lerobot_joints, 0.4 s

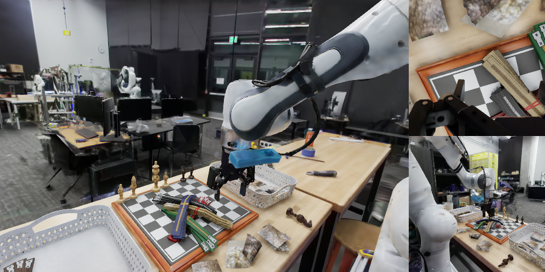R joints 0 -23 9 -152 6 130 23, 384 64 120, -2 1 -100, 32 95 0, 83. Camera 58 498 443, 70 -67 -24, -68 -73 6
{"j1.pos": 0.2, "j2.pos": -23.0, "j3.pos": 8.9, "j4.pos": -152.3, "j5.pos": 6.0, "j6.pos": 130.0, "j7.pos": 23.3, "grip.pos": 100}

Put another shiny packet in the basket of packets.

{"j1.pos": 8.7, "j2.pos": -28.1, "j3.pos": 23.5, "j4.pos": -156.7, "j5.pos": 13.8, "j6.pos": 131.9, "j7.pos": 46.7, "grip.pos": 100}
